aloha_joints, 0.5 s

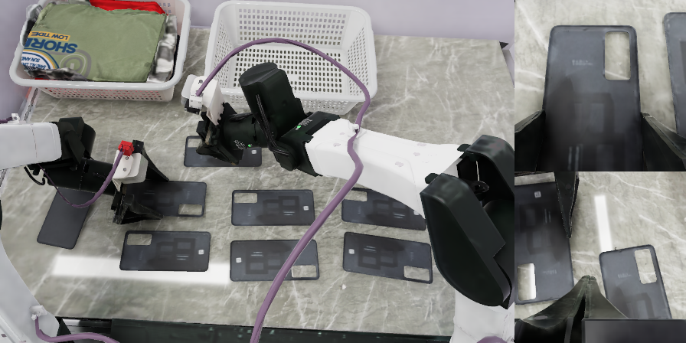R joints 40 118 81 4 -35 -22, 360 111 111, 16 89 -44, 99 -16 3, 2. L joints 5 115 60 -48 65 104, 304 198 19, -1 -91 -42, -100 1 0, 76. Camera 9 12 702, 46 0 -89, 1 -100 0
[0.089, 2.009, 1.049, -0.834, 1.127, 1.819, 0.89, 0.705, 2.065, 1.414, 0.072, -0.603, -0.381, 0.03]

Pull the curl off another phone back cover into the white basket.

[0.088, 2.005, 1.050, -0.825, 1.107, 1.818, 0.74, 0.695, 2.071, 1.420, 0.043, -0.616, -0.413, 0.00]
